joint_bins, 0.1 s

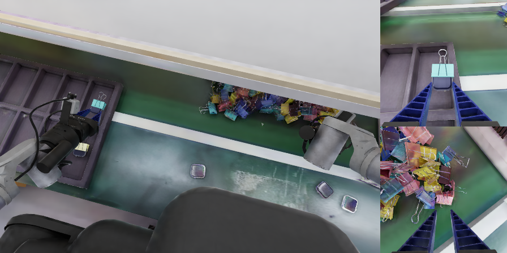R joints -75 -58 99 -86 -44 57 13, 473 -367 51, 44 -38 -81, -50 -85 13, 28. L joints 20 62 -12 -103 -1 11 29, 364 433 66, 81 -3 -58, -4 -100 0, 39. Camera 130 26 876, 31 8 -95, 25 -97 0

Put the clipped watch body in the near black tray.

132 128 123 129 130 129 122 65 128 128 128 129 128 128 127 0
